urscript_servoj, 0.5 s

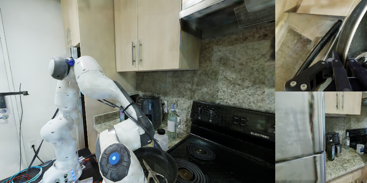R joints -36 13 -43 -129 44 117 -52, 201 -441 77, 44 29 -85, 71 46 53, 8. Camera -48 -737 549, 62 77 -15, 78 -62 -1
servoj([-0.6358, 0.2192, -0.7468, -2.2542, 0.7597, 2.0482, -0.9056])
rq_move(230)

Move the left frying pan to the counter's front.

servoj([-0.6226, 0.0876, -0.7615, -2.2333, 0.6344, 1.9940, -0.7648])
rq_move(255)
